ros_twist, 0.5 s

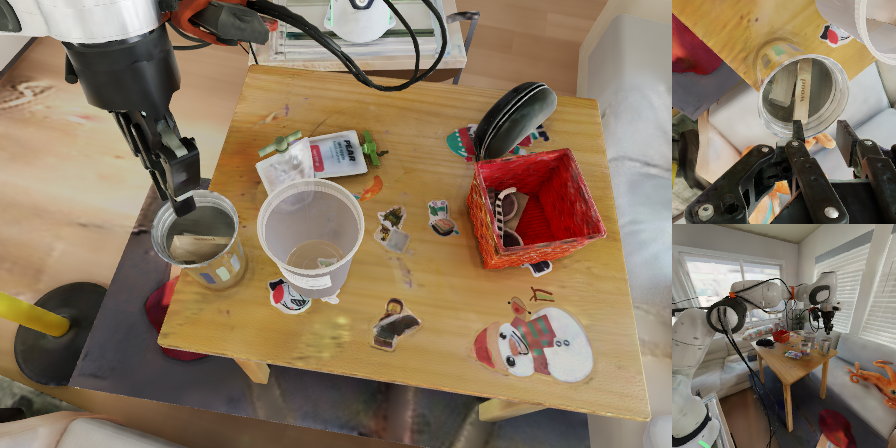R 758 -231 180, 30 1 -95, 72 65 23, 33. Camera 989 -67 557, -46 0 -89, 1 100 -1

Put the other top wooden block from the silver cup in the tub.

twist: {linear: {x: -0.002, y: -0.023, z: -0.004}, angular: {x: 0.05, y: 0.02, z: -0.18}}
gripper: {position: 0.032}
